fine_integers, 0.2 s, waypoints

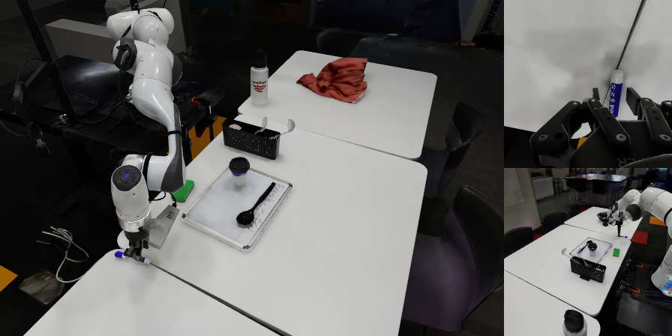R 384 -648 39, -13 0 -99, 18 -98 -2, 42. Camera 943 -1058 929, -30 68 -67, 92 40 0
38398,-64794,3899,-31125,-2923,1990,4235

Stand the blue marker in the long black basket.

38921,-65504,1555,-31269,-2935,1669,4231
